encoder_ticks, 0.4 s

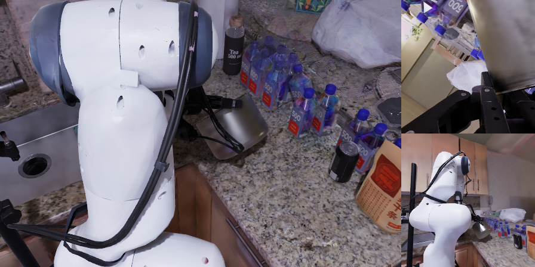R joints 34 11 11 -137 -92 111 110, 515 219 226, 81 -49 -32, 26 79 -56, 9. Camera -124 -239 921, 51 47 -72, 68 -73 0
2440,2171,2177,490,1000,3312,3295,9

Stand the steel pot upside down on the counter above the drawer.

2464,2188,2179,480,956,3189,3099,0
